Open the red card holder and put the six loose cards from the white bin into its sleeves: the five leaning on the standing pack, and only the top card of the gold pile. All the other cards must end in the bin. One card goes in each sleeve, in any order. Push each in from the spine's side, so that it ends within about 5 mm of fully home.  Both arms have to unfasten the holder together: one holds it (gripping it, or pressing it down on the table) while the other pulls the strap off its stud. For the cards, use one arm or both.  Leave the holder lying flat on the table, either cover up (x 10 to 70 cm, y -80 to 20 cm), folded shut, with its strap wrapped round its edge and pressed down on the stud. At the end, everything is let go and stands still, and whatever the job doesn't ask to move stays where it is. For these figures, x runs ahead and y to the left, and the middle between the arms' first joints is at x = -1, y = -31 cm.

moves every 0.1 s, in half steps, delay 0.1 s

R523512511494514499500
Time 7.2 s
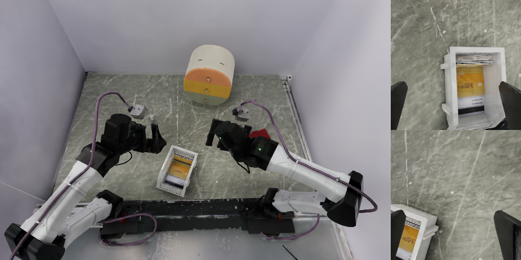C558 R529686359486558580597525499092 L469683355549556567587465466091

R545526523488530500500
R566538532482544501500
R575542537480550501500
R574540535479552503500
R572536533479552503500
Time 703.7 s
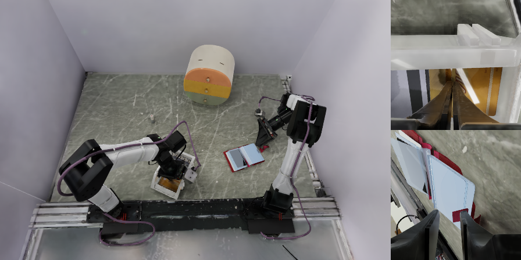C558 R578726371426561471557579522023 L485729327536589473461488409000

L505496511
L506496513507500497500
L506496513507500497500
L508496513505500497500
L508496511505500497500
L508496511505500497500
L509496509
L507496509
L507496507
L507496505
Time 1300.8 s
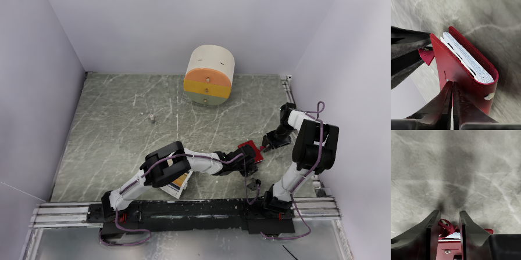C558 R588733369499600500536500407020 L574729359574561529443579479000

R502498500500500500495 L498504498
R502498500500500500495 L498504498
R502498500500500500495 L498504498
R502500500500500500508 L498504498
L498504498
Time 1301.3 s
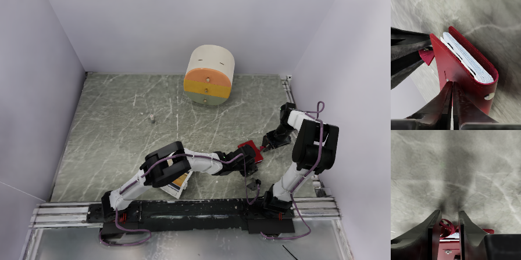C558 R588733369499600500536500407019 L574729359574561529443579479000

L498504498
L498504498
L498504498
L498504498
L498504498
L498504498
L498504498
L498504498
L498504498
L498504498
L498504498
R496490499 L498504498
R492480497 L498504498
R486472496 L498504498
R483464493 L498504498
R477460491 L498504498
R469456488 L498504498
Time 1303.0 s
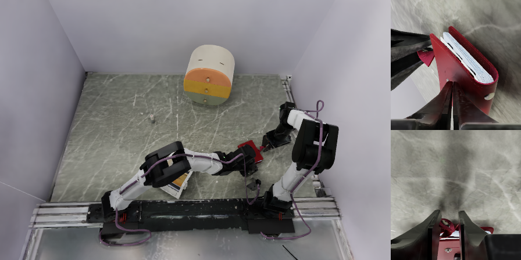C558 R588732369501600499536498407020 L574729359574561529443579479000

R462456484 L498504498
R458458482 L498504498
R456466482501502508500 L498504498
R454472479500502512500 L498504498
R460476480500502514500 L498504498
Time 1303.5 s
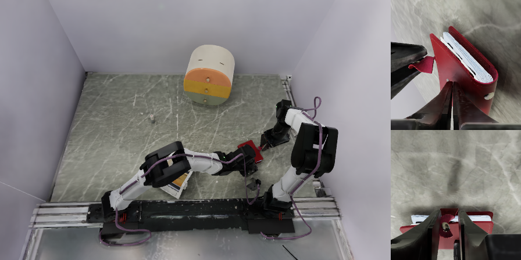C558 R585728368504600499537498407020 L574729359574561530443579479000

R456478480498502516500 L500504498
R453480477497502520500 L500504498
R453482477497500520500 L501504496
R449486474497500520500 L501504496
R447490474497500520500 L500504498
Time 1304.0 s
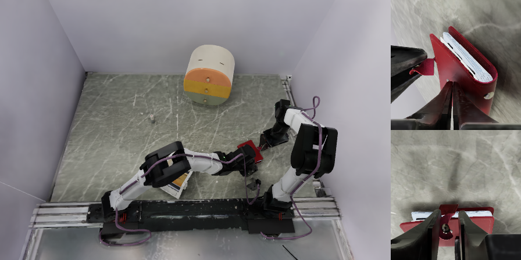C558 R584728368504600499536497407020 L573729359573561530443579479000

R445494472497500520500 L500504498
R447496474497500520500 L500504498
R449496474497500520500 L501504496
R451496475497500520500 L501504496
R453496475497500520500 L501504496
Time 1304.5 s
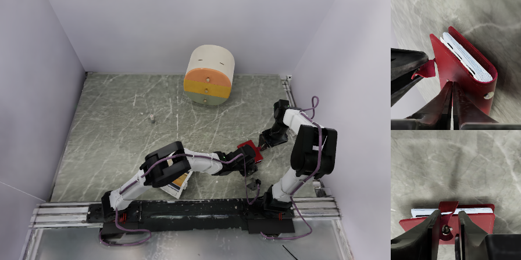C558 R583727368504600499536498407020 L573729359573561530443579479000

R455496475497500520500 L501504496
R455496475497500520500 L501504496
R457496478495498520500 L501504496
R464496481493498517500 L500504498
R476496484494500515500 L500504498
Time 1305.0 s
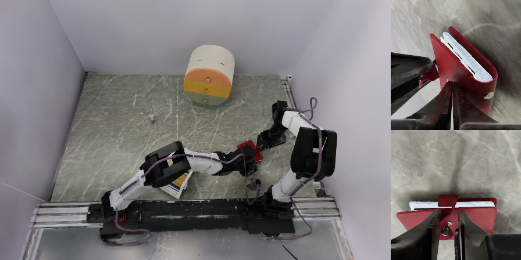C558 R580727367502600501536500407020 L573729359573561530443579479000

R478496487494500513500 L501504496
R480496487494500513500 L501504496
R484496488494500511500 L501504496
R486496488495500509500 L501504496
R487496490495500507500 L501504496
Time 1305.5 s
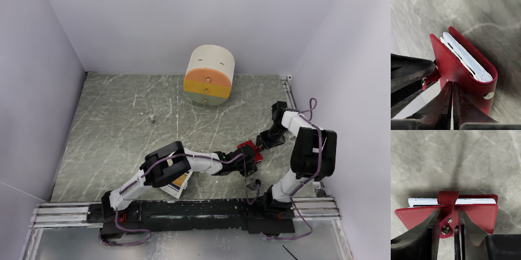C558 R579727366499600500536500407020 L573729359573561530443579479000

R489496490495500507500 L503504496
R491496491495500505500 L503504496
R493498493 L503504496
R493498493 L502504498
R495498493 L502504498
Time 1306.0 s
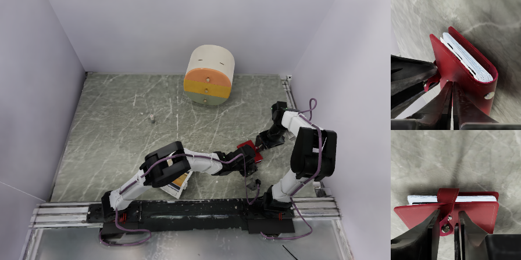C558 R578727366497600500536501407020 L573729359573561530443579479000

R497498493 L502504498
R497498493 L503504496
R499498494 L503504496
R499498494 L503504496
R501500496 L502504498
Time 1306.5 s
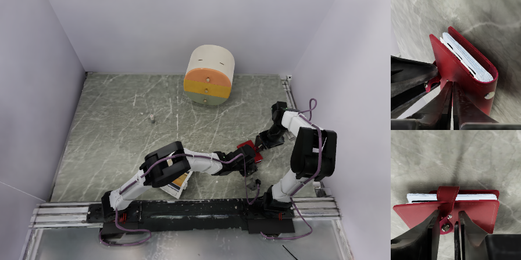C558 R577727366496600499536501407020 L573729359573561530443579479000

R501500496 L502504498
R501500496 L503504496
R503500496 L502504498
R503500496 L503504496
R503500496 L503504496
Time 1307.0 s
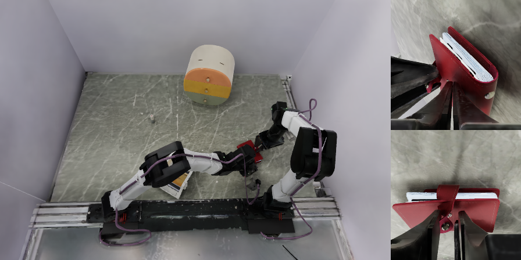C558 R577727365495600499536501407020 L573729359573561530443579479000

R503500496 L503504496
R504500499 L502504498
R504500499 L502506498
R504500499 L502504498
R504502499 L503506496
R504502499 L503504496
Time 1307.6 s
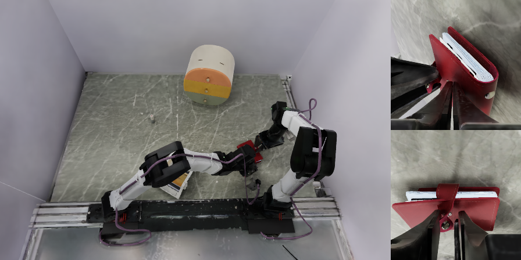C558 R577727365495600498536500407020 L573729359573561530443579479000

R504502499 L502506498
R504502499500500498517 L502504498
R504502499500500498517 L502504498
R511504506503500494512 L502504498
R528508530514500486500 L504504499
R532512543520502485500 L504504499
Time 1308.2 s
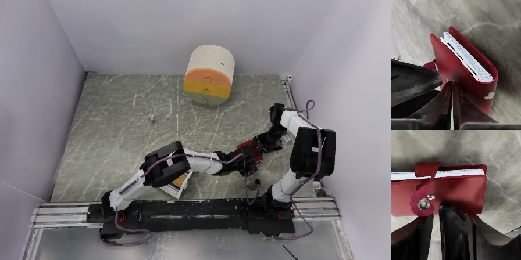C558 R573725359488599489537494407036 L573729359573561530443579478000

R530512545520500485500 L502504498
R541506550520500487500 L504504499
R547500553520500489500 L502504498
R547496551518500490500 L502504498
R545494551515500492491 L502504498
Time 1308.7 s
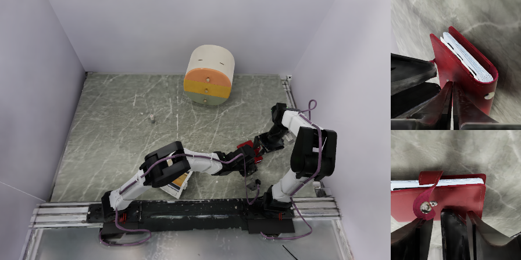C558 R576725361491599492536495407036 L573729359573561530443579478000

R536494546513498496491 L502504498
R532496541510498497493 L502504500
R531496537508498497500
R530496533508498497500
R528496532508500497500 L502502498
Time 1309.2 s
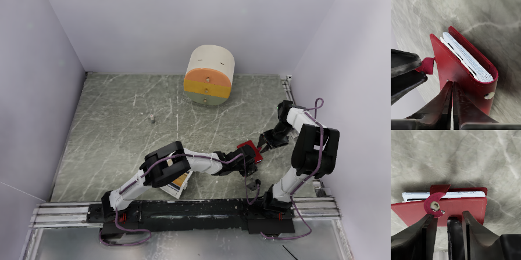C558 R581725365492599494536497407027 L573729359573561530443579478000

R526496530508500497500 L502504498
R520496529508500497500 L502504498
R516498527508500497500 L502504498
R512498526508500497500 L502504498
R512498526508500497500
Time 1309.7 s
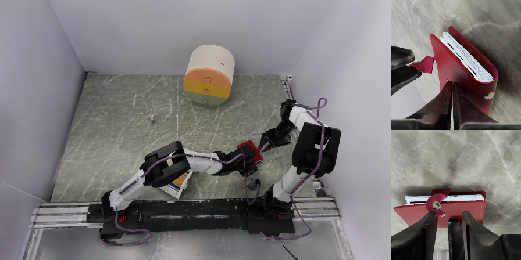C558 R583724365492599494536497407027 L573729359573561530443579478000

R512498526508500497500
R512498526508500497500
R511500524508500497500
R508502517507500497500
R504502513
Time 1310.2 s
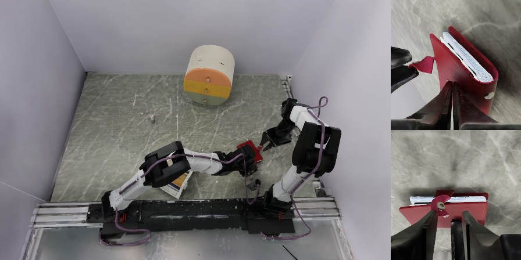C558 R584724367492600495536498407027 L573729359573561530443579478000

R503502510 L502504500
R503502508
R501500504
L502504498
L502504498
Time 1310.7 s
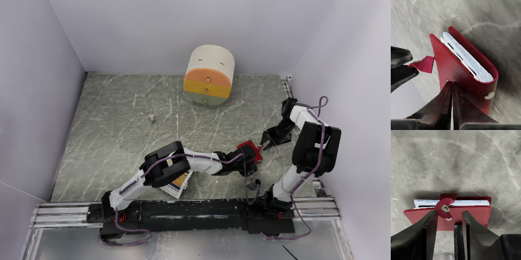C558 R585724368493600497537499407027 L573729359573561530443579478000

L502504498
R513502506
R529504512
R529504510500500500486
R518506505500500500486 L502504500
R505506497498498502476
R498506498498498502485
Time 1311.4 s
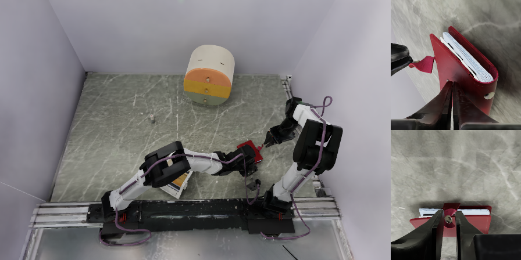C558 R589725370494600498536500407007 L573729359573561530443579478000

R481506489498498502493
R468504485
R454502479499498504500
R447502474
R456496480
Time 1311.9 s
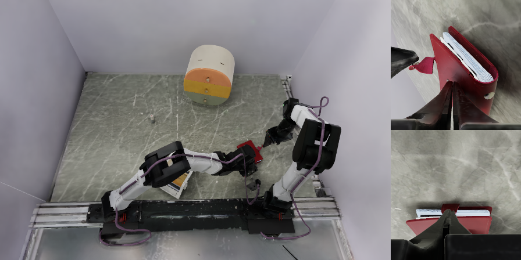C558 R585727369493600496538499408000 L573729359573561530443579478000

R462492484501506504500
R464492485501506504500
R464494483499506504500
R464494483501504504500
R466494483501504506500
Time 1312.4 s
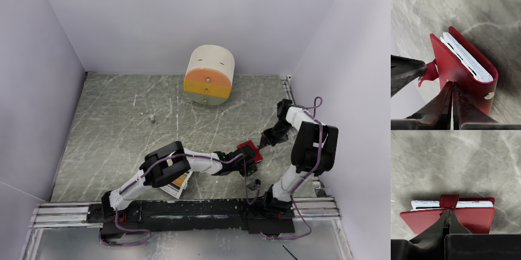C558 R582726367495600496538498407000 L573729359573561530443579478000

R462494482501504506500
R458494482499504508500
R458494482499504508500
R460494482499504510500
R464494483498504512500
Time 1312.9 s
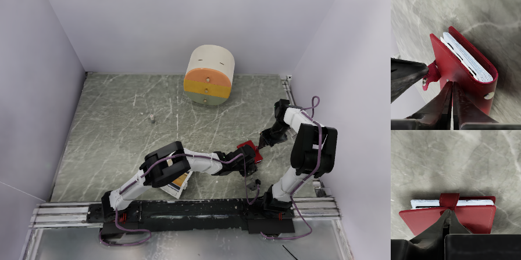C558 R581726367498600497537498407000 L573729359573561530443579478000

R464494483498502514500
R466494483498502514500
R468494483498502514500
R472496486498500512500
R485498490497500508500
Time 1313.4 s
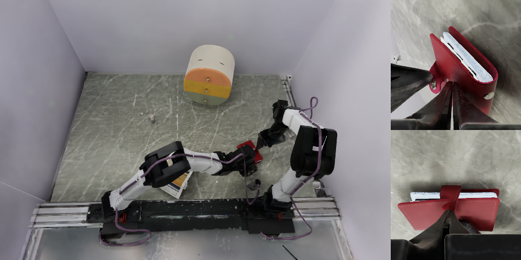C558 R575726366491600497537501407000 L573729359573561530443579478000

R503498496
R514500502
R516500502501500494500
R514500504501500494500
R514500504501500494500
R514500504501500494500
R512500504
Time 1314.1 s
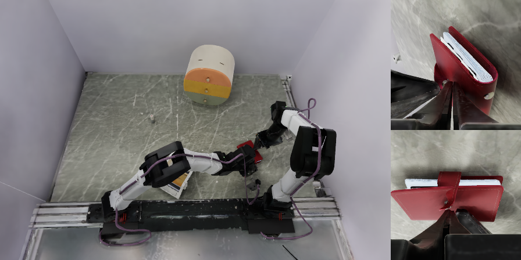C558 R574726364490599496537500407000 L573729359573561530443579478000

R509500505
R507498505
R503498505
R501498504
hold
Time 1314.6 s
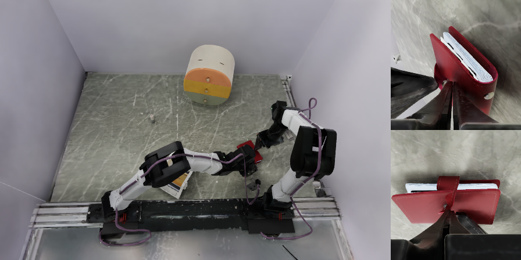C558 R575726365492600496536500407000 L573729359573561530443579478000

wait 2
R492502499
R486504498
R488510498
R490514497
R490518497
R490522497
R491528495
R491530495
R491528495
R491524495
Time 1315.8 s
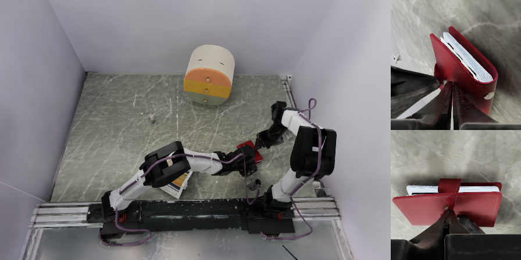C558 R575727365492600498536501407000 L573729359573561530443579478000

R491522493
R491522491
R491522491
R491522491
R491520493
